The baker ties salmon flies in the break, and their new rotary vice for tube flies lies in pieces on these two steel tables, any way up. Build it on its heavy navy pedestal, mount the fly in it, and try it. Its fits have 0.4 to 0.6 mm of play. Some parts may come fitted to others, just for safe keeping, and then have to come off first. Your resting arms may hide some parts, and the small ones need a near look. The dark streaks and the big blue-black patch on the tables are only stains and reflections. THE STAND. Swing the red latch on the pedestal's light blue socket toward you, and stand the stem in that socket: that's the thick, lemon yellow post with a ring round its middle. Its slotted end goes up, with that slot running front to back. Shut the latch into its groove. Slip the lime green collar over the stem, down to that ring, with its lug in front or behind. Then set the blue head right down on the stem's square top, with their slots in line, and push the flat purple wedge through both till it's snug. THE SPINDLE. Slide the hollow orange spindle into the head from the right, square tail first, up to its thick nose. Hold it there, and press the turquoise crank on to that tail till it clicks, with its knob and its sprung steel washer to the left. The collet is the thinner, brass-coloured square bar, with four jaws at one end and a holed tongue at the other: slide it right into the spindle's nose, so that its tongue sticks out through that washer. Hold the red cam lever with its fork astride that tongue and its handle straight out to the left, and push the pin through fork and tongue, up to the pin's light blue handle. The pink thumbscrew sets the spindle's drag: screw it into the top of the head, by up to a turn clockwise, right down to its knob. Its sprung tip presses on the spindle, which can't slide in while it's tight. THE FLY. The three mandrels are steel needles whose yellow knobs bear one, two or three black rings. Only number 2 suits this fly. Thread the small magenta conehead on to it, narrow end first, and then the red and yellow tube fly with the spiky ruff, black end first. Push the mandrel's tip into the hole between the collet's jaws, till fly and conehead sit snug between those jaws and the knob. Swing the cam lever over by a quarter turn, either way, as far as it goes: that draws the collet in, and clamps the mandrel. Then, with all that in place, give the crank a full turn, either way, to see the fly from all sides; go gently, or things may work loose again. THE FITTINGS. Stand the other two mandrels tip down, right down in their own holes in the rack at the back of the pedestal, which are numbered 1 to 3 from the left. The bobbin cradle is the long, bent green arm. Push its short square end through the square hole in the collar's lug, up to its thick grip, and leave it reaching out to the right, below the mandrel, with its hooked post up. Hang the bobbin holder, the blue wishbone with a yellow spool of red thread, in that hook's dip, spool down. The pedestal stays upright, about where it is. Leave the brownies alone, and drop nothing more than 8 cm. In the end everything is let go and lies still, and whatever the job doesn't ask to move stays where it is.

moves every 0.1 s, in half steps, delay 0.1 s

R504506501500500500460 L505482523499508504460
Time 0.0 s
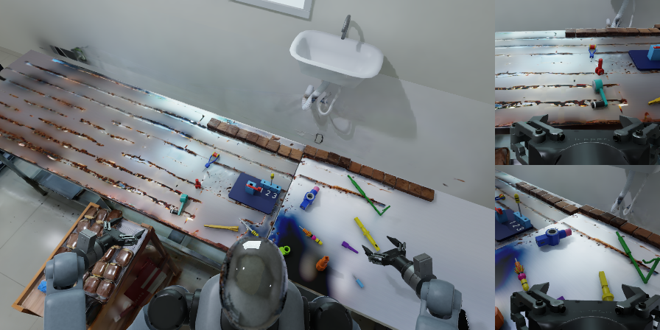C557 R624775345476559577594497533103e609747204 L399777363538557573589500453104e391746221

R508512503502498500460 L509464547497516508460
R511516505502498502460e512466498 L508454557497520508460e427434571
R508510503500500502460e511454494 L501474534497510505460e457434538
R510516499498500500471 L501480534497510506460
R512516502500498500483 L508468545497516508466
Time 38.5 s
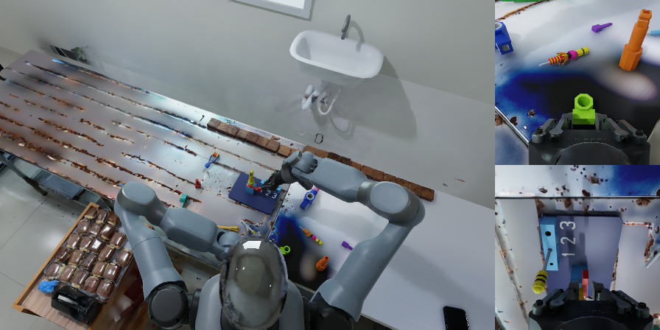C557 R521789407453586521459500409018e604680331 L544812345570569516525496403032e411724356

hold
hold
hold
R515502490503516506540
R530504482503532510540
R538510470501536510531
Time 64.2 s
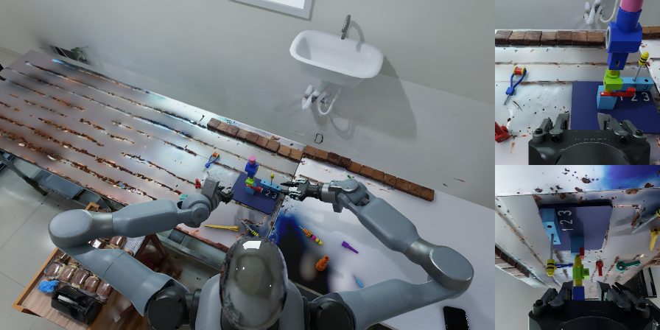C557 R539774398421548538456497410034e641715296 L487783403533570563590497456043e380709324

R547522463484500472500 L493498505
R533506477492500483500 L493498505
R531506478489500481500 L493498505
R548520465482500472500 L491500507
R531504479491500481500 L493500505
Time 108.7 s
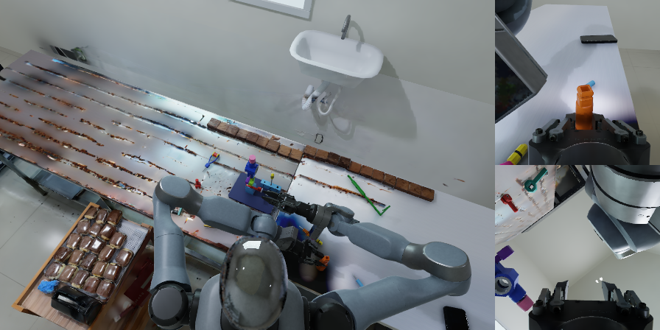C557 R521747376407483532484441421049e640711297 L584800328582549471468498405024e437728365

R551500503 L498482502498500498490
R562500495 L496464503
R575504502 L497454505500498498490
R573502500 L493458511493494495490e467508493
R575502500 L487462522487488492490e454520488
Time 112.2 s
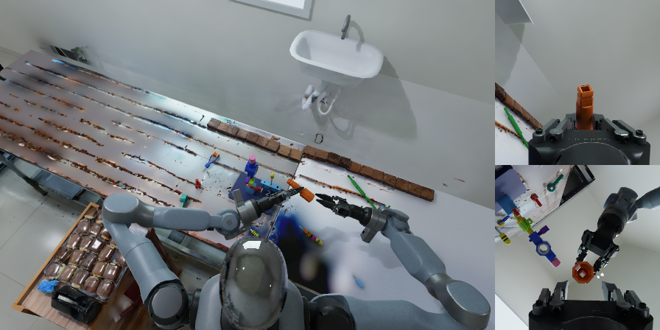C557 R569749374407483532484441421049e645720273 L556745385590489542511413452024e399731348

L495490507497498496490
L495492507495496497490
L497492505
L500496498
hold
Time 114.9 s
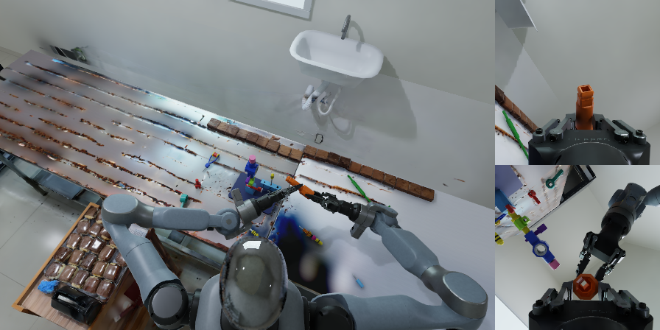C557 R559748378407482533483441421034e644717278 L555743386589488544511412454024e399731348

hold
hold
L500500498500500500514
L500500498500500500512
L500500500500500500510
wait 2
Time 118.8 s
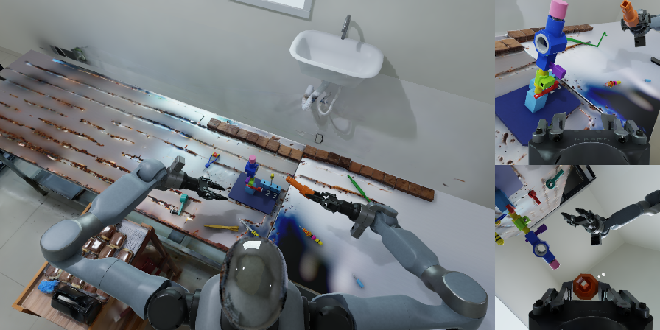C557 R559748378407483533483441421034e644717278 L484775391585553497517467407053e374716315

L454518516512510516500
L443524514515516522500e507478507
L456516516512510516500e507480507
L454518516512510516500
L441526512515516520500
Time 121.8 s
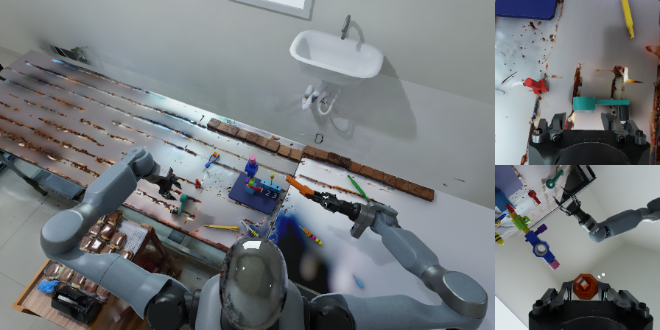C557 R559748378407483533483441421034e644717278 L431803404530595504473513404053e377706318

hold
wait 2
L504516501
L508528503500502500500
L508526499
L504518499
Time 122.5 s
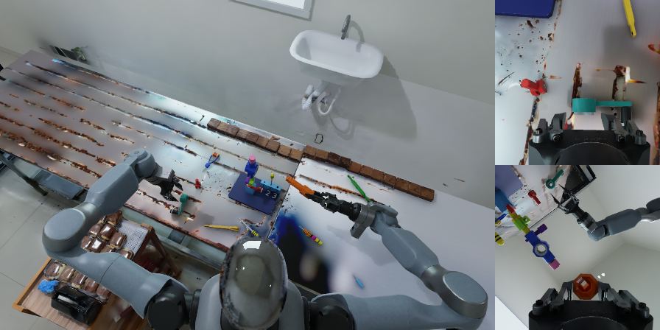C557 R559748378407483533483441421034e644717278 L432807404530595504473513405053e377707319

L504518501
L504520501
L504516501
L502512502
L502512500
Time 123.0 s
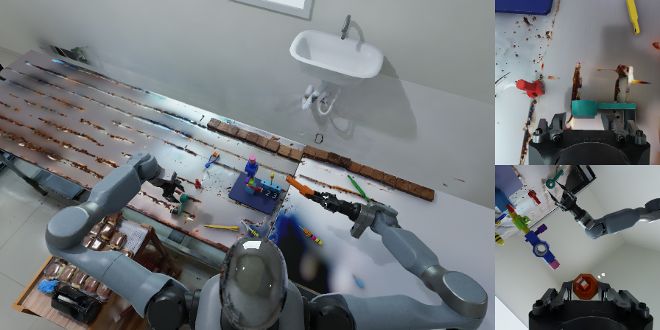C557 R559748378407483533483441421034e644717278 L433810404529595504473513405053e378707321

L502512500
L502512500
L502510502
L500506500500500500471
L500502500500500500471
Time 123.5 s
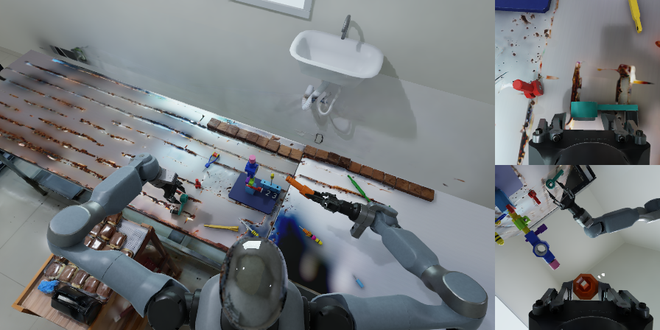C557 R559748378407483533483441421034e644717278 L433813404529595504473512405050e379708321

L500500500500500500479
L500500500500500500487
L500500500500500500487
L500500500500500500487
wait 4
R493508509497500496490 L502470500
R484514516495500495490 L502440502502500500490
R486512514495498495490 L505444507
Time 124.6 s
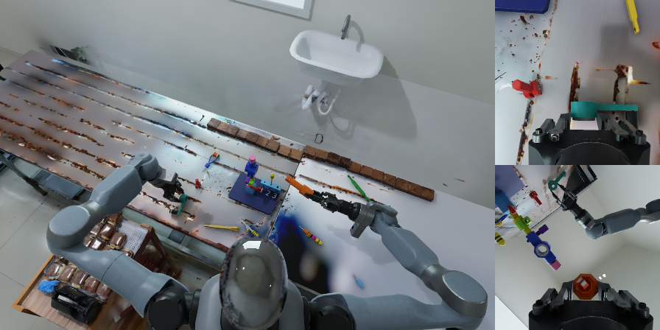C557 R558748379407484533482441422034e644716279 L433810404529596504472512405038e378707321

R486514516495498493490 L515460508509502495490
R485516522493498493490 L523466507513502494490
R479516523493498491490 L541456517525502490490
R481520523493498491490 L558452522534504485490
R481518523493498491490 L563458518536506485490
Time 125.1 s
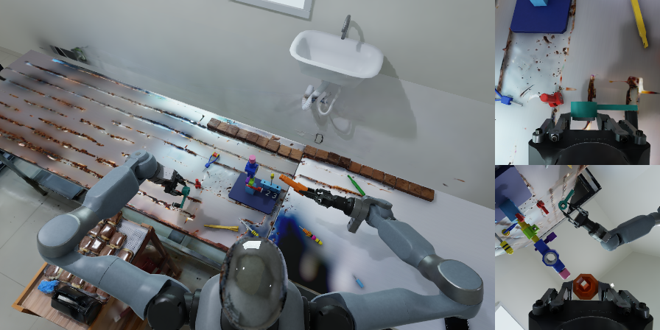C557 R554752384406492532480438424034e643713286 L439799408534592517473527408038e375708314

R479520525493498491490 L563462518536506485490
R479518525493498491490 L563462518536506485490
R481520525493498491490 L561464518536506485490
R481518525493498491490 L563464518534506485490
R481520523493496491490 L562466514534504485490
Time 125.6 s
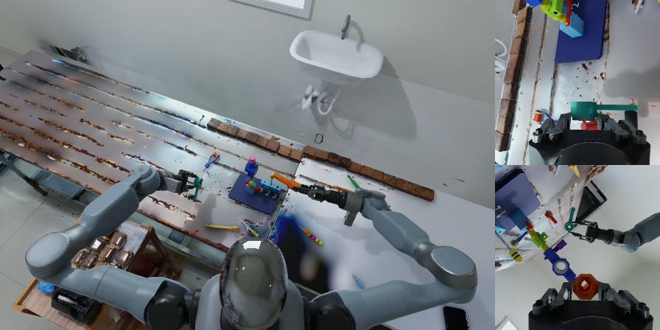C557 R549756390405501531476435428034e640709294 L453789415547576545475560424038e370714305

R479518523493496491490 L563464516537504487490
R481520525493498491490 L560468514535506487490
R481520525493498491490 L560468514534506485490
R481520525493498491490 L557470516534504485490
R479518523493498491490 L559472516532504485490
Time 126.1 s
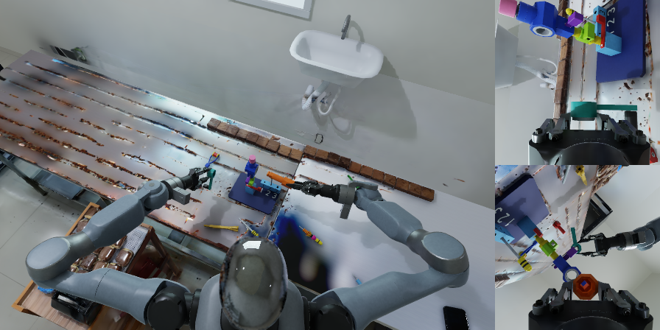C557 R544760396404510528473432432034e637706303 L468779421557551564482584449038e370717303

R479518523493498493490 L559470516533506487490
R482514519495498495490 L557470516535504487490
R486512514495500495490 L555472517535504487490
R493506509 L535490507519504491490
R495502505 L526492511515502494490
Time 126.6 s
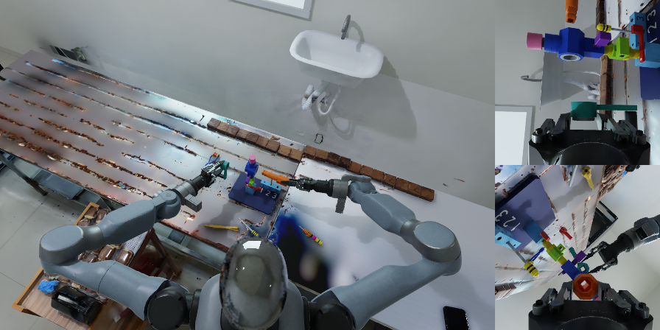C557 R540763400405516526470430435034e633704309 L483771425564523573492597477038e373717313

R495500505 L528480516519500493490
R492502503 L534482511519502493490
R494504503 L521488509513502494490
R494502503 L517494506510500497490
R493502505 L517492504508500497490
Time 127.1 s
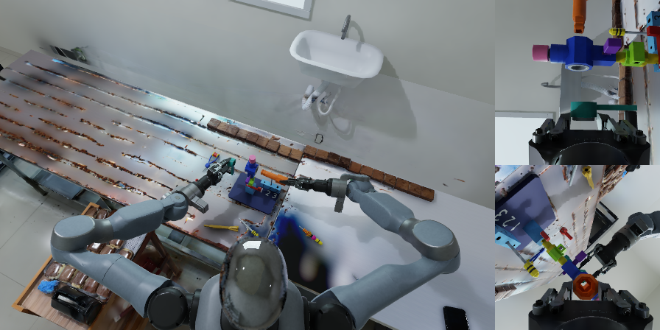C557 R539763401405516526470430435034e633703310 L489767428566509574497600491038e376718321

R493502505 L518492500
R492502503 L512494500504500499490
R494502503 L512494500506500499490
R494502503 L512496498
R494502503 L510494501504500497490
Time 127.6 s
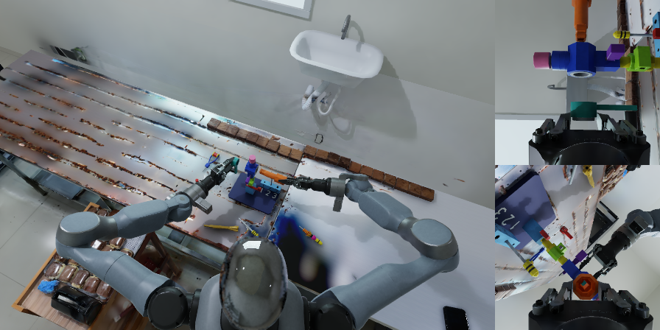C557 R538763401405516526470430435034e632703311 L493766428567505574498600495038e378719324

R494502503 L510492501
R494502503 L508498501
R496502501 L504496501
L502496502
hold
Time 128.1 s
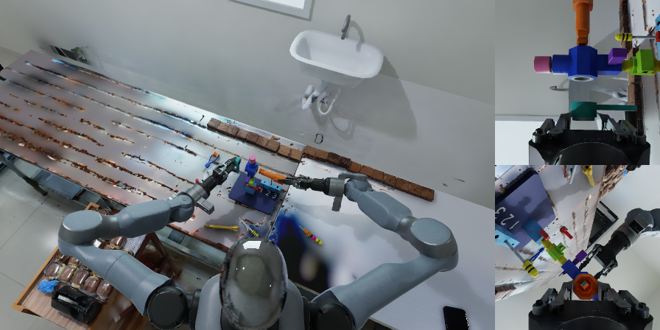C557 R537763402405517526470430435034e632703312 L494766428567503574499600497038e379719325

Le498510498
Le498510498
hold
hold
hold
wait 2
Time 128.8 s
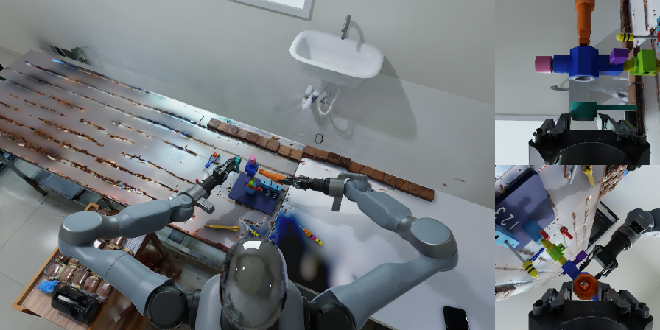C557 R537764402405517526470430435034e632703312 L495765428567503575499600497038e379720325

hold
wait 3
R493500505
R485500508500498500490
R479500511
R482498513
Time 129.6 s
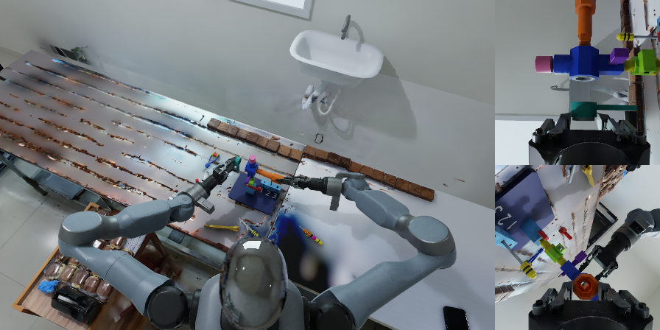C557 R534764403405517525471430435034e631703314 L495765428567503575499600497038e379720325

R489500510
R491500509
R489500510
R487498510
R493500507
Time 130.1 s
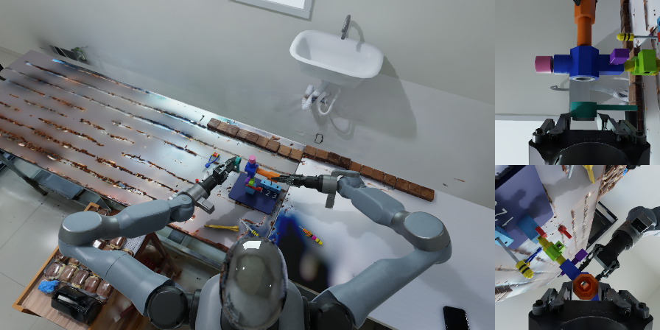C557 R531763404405517525471430435034e629703317 L495765428567503575499600497038e379720325

R497500505
R497500505
R497500505
R497500505
R497500505
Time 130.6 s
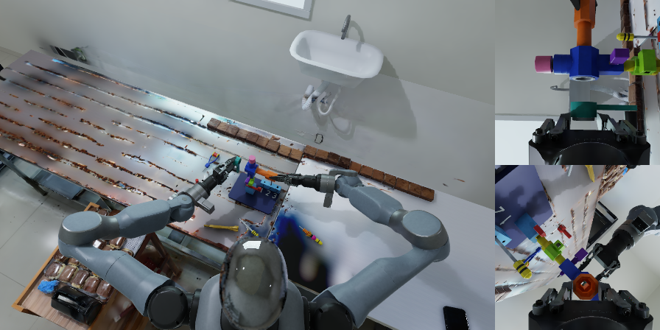C557 R529764405405517525471430435034e628703318 L495765428567503575499600497038e379720325

R497500505
R497500505
R497500505
R499500504
hold
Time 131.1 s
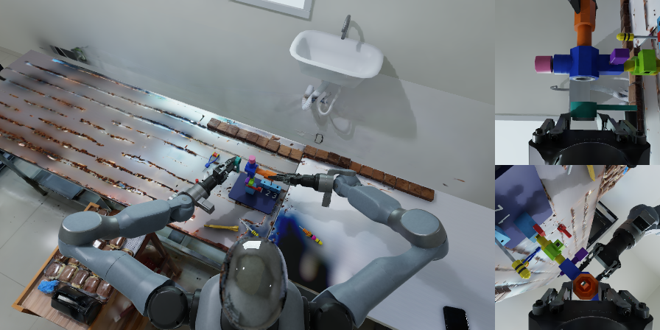C557 R528764406405517525471430435034e627703319 L495765428567503575499600497038e379720325

hold
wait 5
R488500504
R479500509500502500490
R473498510
R475500508500502500490
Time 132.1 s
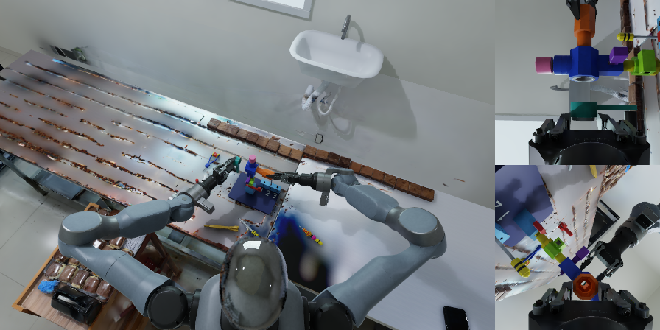C557 R525763408405517526470430435034e627703320 L495765428567503575499600497038e379720325

R482500502
R482500502500502500490
R480500503
R482500502
R482500502502502500490
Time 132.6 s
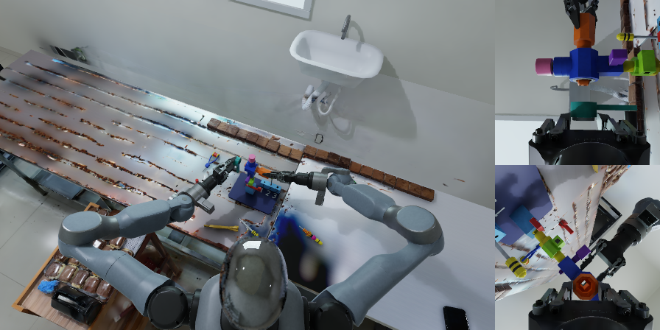C557 R522763409405517528469430435034e626703322 L495765428567503575499600497038e379720325

R482500502
R484502500
R484504500
R480504501
R480506501
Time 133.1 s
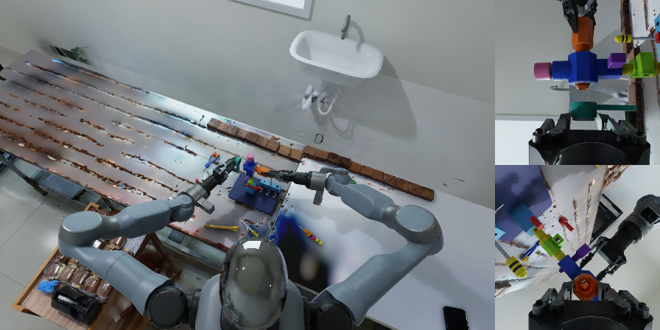C557 R521763410406516530468431435034e625703322 L495765428567503575499600497038e379720325

R484508498
R488508498
R489506495
R497502496
hold
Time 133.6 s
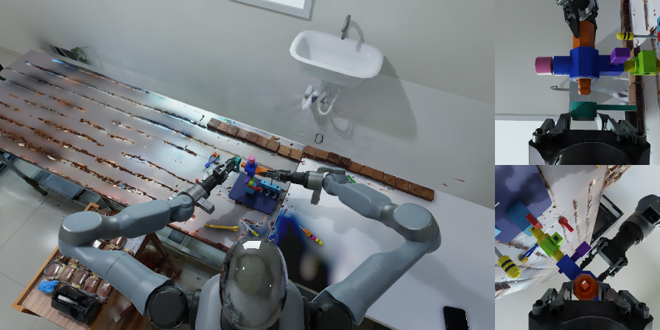C557 R519763410406516529468431435034e624703324 L495765428567503575499600497038e379720325

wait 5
R498500500
R496500503
R494500503
R495500505500500502490
R496500503
R496500503
R496500503
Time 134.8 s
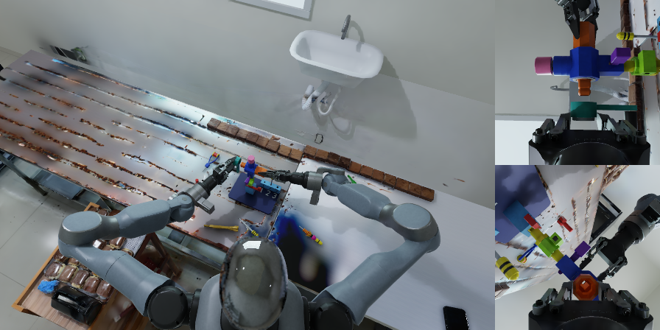C557 R518763410406515529469431435034e624703324 L495765428567503575499600497038e379720325

R496500503
R496500503
R496500503
R496500503
R496500503
R496500503
R496500503
R496500503
R496500503
R496500503
R496500503 L503502494502498498490
R496500503 L507504489501498496490
R496500503 L510506486499498494490
R496500503 L507502493
R496500503 L507500495
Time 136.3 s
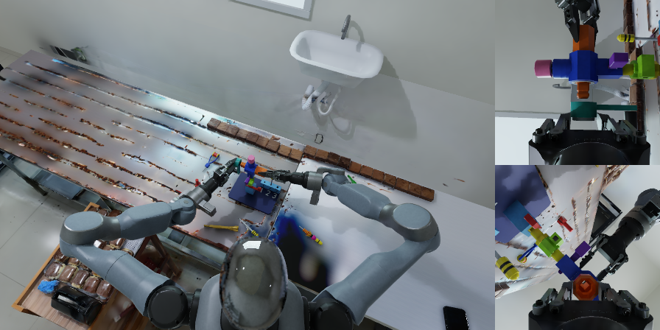C557 R518763410406515529469431435034e624703324 L495766426565501576502600497038e379721326

R496500503 L508498497
R496500503 L508498497
R496500503 L508500497
R496500503 L508500497
R496500503 L507498495
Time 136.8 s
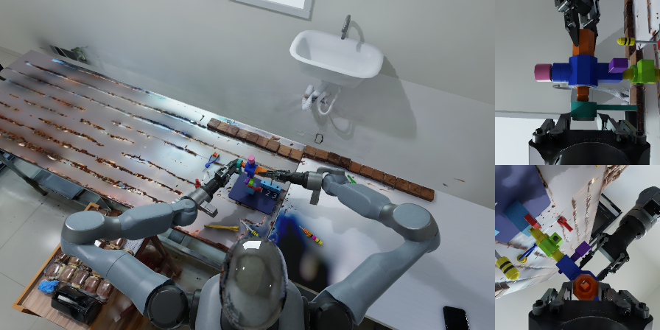C557 R518763410406515529469431435034e624703324 L497766426565501576502600497038e379721326

R496500503 L507498495
R496500503 L506500497
R496500503 L506500497
R496500503 L506500497
R496500503 L506500497
R496500503 L506500497
R496500503 L504500497
R496500503 L504500497
R496500503 L504500497
R496500503
R496500503
R496500503
R496500503
R496500503
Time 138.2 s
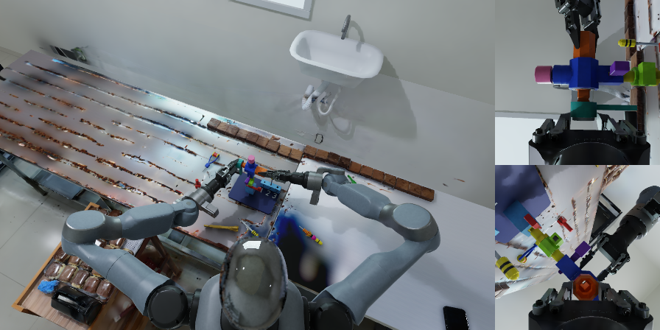C557 R518764410406515529469431435034e624703324 L498765425565501576502600497038e380721327

R496500503
R496500503
R496500503 L504502497
R496500503 L509502495
R496500503 L513502492
R496500503 L513502492498502500490
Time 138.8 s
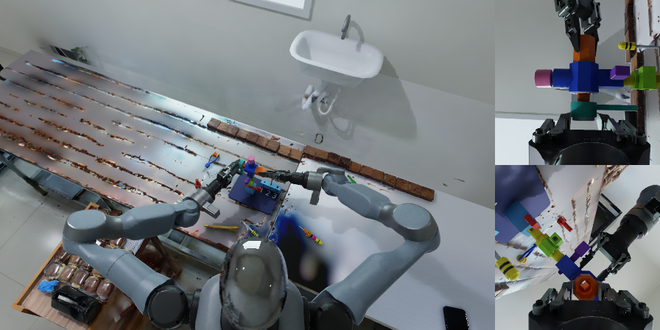C557 R518763410406515529469431435034e624703324 L499765424565500576502600498038e380722327

R496500503 L509502495
R496500503 L511502494
R496500503 L513502494
R496500503 L515502492
R496500503 L513502494
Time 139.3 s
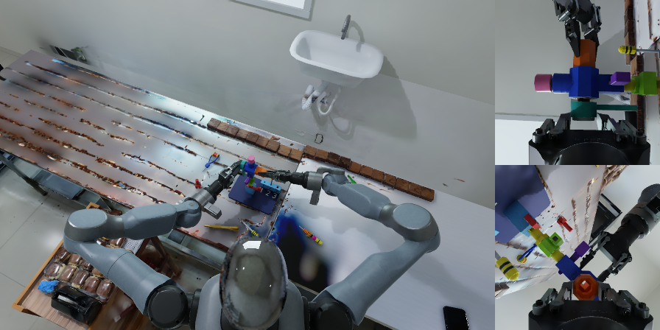C557 R518764410406515529469431435034e624703324 L501765424565501576502600497038e381721328

R496500503 L507502495
R496500503 L504502497
R496500503 L504502497
R496500503 L504502497
R496500503 L504502497
R496500503 L504502497
R496500503 L504502497
R496500503 L504502497
R496500503 L504502497
R496500503 L504502497
R496500503 L504502497
R496500503 L504502497
R496500503 L504502497
R496498503502500500514 L504502497500500500514
R496498503502500500512 L504502497500500500512
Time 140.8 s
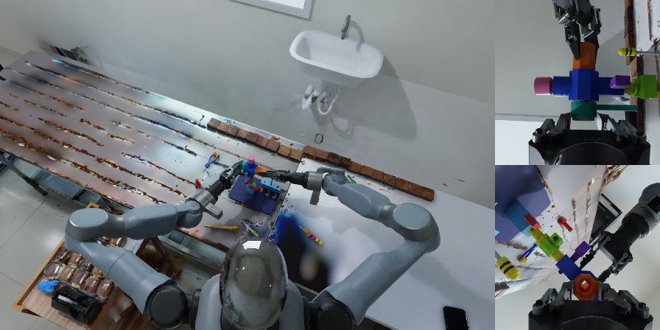C557 R518764410406515529469431435034e624703323 L502765423565501576502600497039e381722328

R525494492500500500509 L481502478500500500510
R558490484 L452500462
R553490489 L459500469
R526498486488504502495 L483496490
R513504478476508503495 L492494503
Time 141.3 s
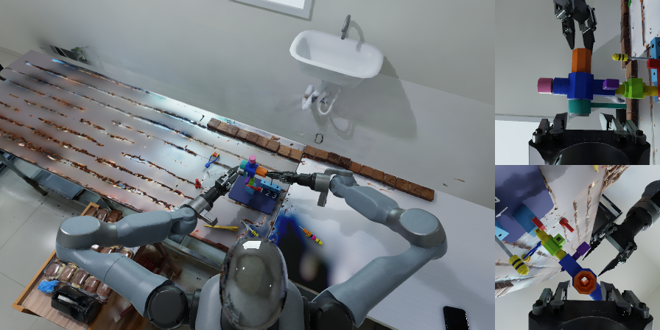C557 R525763407406516529468428438043e628703318 L498766416566501575503600496049e377722322

R507514477470512504500 L491496507
R494518473466512505500 L491496507
R486520472464512505500 L491496507
R486518474466512505500 L491496507
R486520472466512505500 L493498507
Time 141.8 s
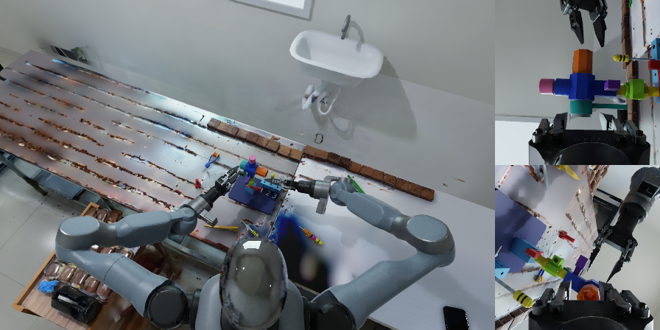C557 R524768402409523534466412466040e630702314 L497766416566501575503600496049e377722322

R486520474464512505500 L495498505
R486520472464510505500 L497498505
R486518474466512505500
R489520475466512503500
R486520472464512503500
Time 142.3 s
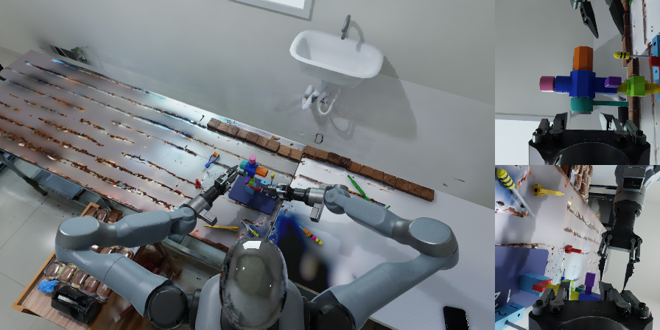C557 R521773397412530536467406497040e631701312 L497766417566501575502600497049e377722322

R487520476466512505500
R484520472466510505500e502500498
R486522474464512503500
R484518474464512505500
R485520476466512505500
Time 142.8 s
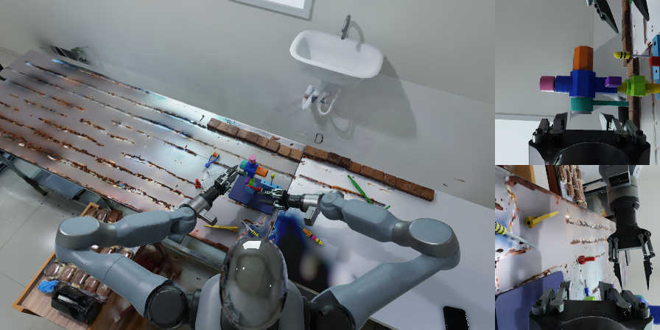C557 R518778391414538534472409532040e631699312 L497766417566501575502600497049e377722322

R487522476466512503500
R487522476466512503500
R487520476466512505500
R487522476466512505500
R487524478466512503500
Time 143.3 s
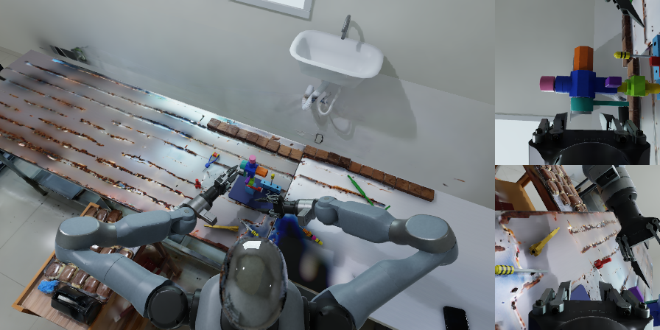C557 R514784385416545531481423562040e629697314 L497766417566501575502600497049e377722322

R487524476464512503500
R489524475464512503500e497508508
R489524475464512503500e499512508
R487522478466512505500
R487522478466512505500
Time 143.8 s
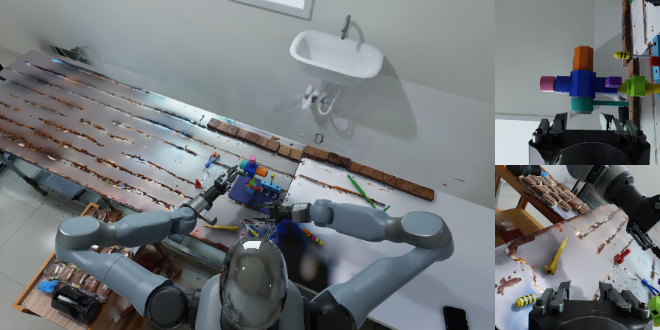C557 R511790380418551524492447585040e627698317 L497766417566501575502600497049e377722322

R487524476464512503500
R487524476464512503500
R485524478466512503500
R487524480468512502500
R488520484472510502500
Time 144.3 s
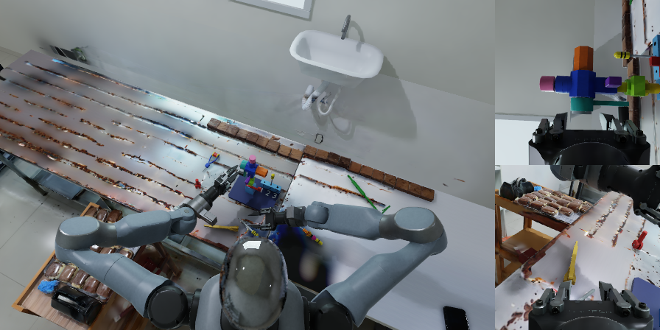C557 R507797373418555516503477597040e624699321 L497766417566501575502600497049e377722322

R492516487478508503500e501516508
R493512495486506502500e501516506
R494512501490506501500
R494510503494504501500
R494510503496502499500
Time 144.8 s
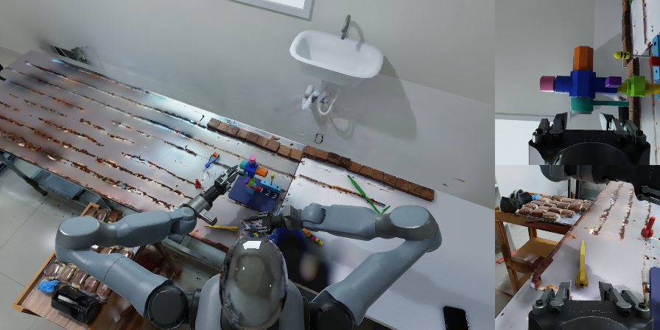C557 R504800370417555511509493599040e623702324 L497766417566501575502600497049e377722322

R497508505496502499500
R495506505496504501500
R496508503494504501500
R496506503
R501504504
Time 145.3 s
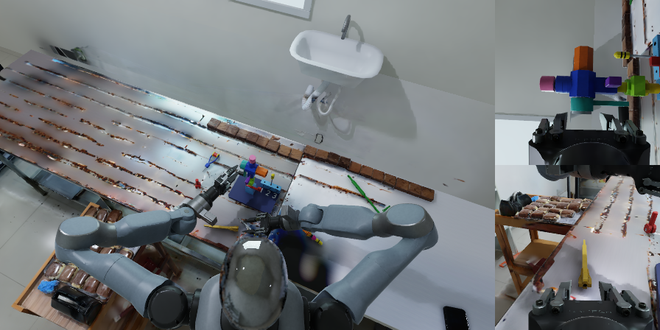C557 R502802369417555510511498599040e622703326 L497766417566501575502600497049e377722322

R503502506
R503500506
R503500506
R503500506
R503500506
R503500504
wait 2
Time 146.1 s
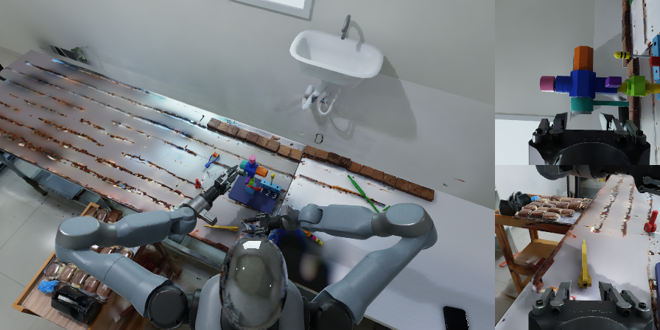C557 R502802370417556510511498599040e622703327 L497766417566501575502600497049e377722322

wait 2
R490518503
R482530504
R480534501
R488520500
R486512500
R482510500
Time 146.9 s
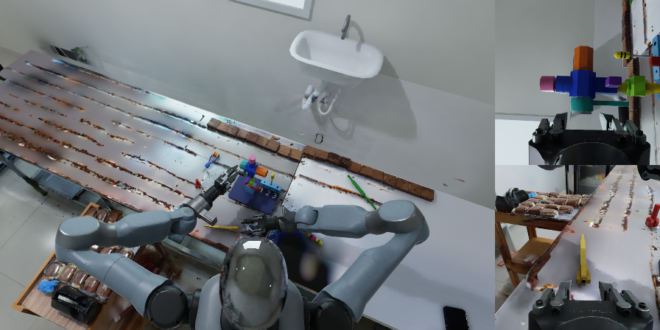C557 R500808371418556511511498599040e619706331 L497766417566501575502600497049e377722322

R482510499
R486508500
R486506500
R488506500
R488506500
